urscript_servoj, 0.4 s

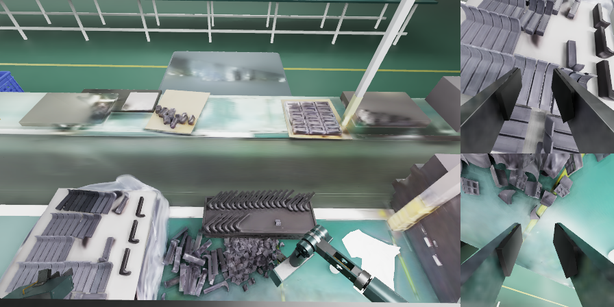R joints -87 74 49 -85 14 77 5, 319 -215 77, 0 0 -100, 56 -83 1, 35. L joints -40 -95 77 -119 -18 30 8, 283 555 179, 64 8 -76, 21 -97 7, 34. Torso joints 392. Base. Camera 109 2 1003, 66 0 -75, 1 -100 1
servoj([-1.5271, 1.2881, 0.8502, -1.4922, 0.2402, 1.3421, 0.0887]) # right
rq_move(142) # right
servoj([-0.6953, -1.6508, 1.3356, -2.0775, -0.3122, 0.5172, 0.1374]) # left
rq_move(146) # left
set_torso([0.392])
set_base([0.000, 0.000, 0.0000])

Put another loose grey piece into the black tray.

servoj([-1.5272, 1.3134, 0.8498, -1.4051, 0.2260, 1.2747, 0.0734]) # right
rq_move(139) # right
rq_move(147) # left
